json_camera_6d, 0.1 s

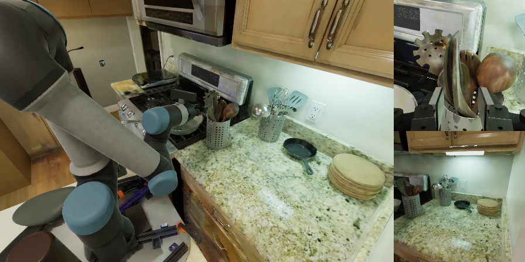R 16 -97 761, 49 -24 84, 86 27 -43, 31. Camera 664, 0 -80 -59
{"arm": {"position": [0.016, -0.097, 0.761], "rotation": [0.122, -0.932, -0.341, 0.862, 0.270, -0.430], "gripper": 0.031}}

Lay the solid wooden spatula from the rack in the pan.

{"arm": {"position": [0.021, -0.101, 0.771], "rotation": [0.122, -0.932, -0.340, 0.862, 0.269, -0.430], "gripper": 0.031}}
